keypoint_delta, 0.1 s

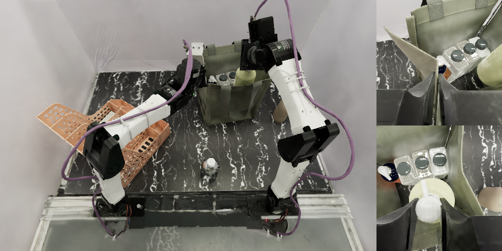R 215 534 584, 5 64 77, 100 -2 -5, 29. L 43 561 576, 33 22 92, 94 -16 -30, 3. Camera 846, -2 86 51, 100 2 0

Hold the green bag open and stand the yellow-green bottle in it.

R502557502523504495464506498 L500502500496503501505501499
